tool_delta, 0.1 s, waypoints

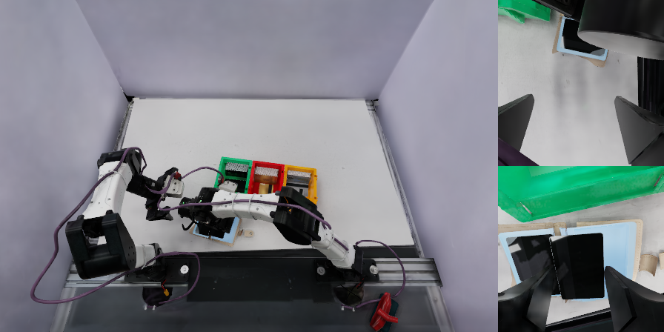R -97 925 327, 13 91 38, 94 1 -34, 54. L -238 820 352, 68 74 -3, -4 0 -100, 90. Camera 957, 0 86 52, 100 -1 0

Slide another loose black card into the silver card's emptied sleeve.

R499501502499500498497 L500500500499500500499
